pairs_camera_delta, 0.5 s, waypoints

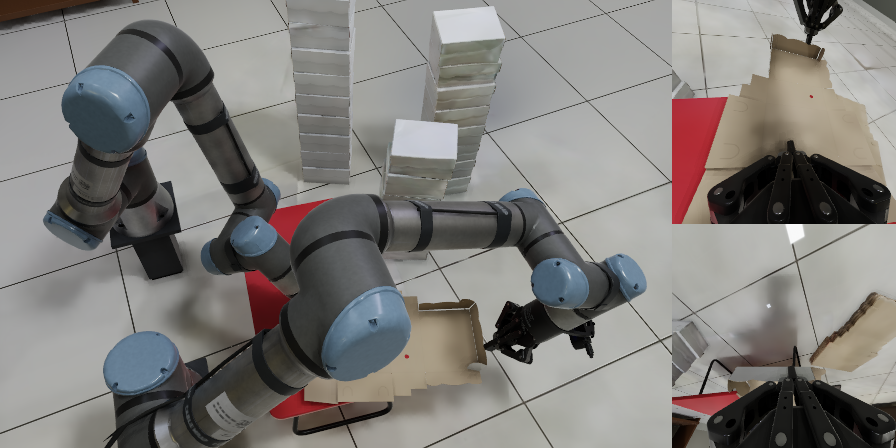R 310 244 1128, -53 52 67, 1 80 -60, 1. L 24 215 1180, 58 64 51, 1 62 -79, 0. Camera 1088, 0 -60 -80

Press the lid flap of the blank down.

R: position x=-11 y=-3 z=-1 rotation rx=+0.0 ry=-0.1 rz=+0.0 grip=-1 | L: position x=-2 y=+1 z=+2 rotation rx=+0.1 ry=-0.3 rz=+0.2 grip=-1
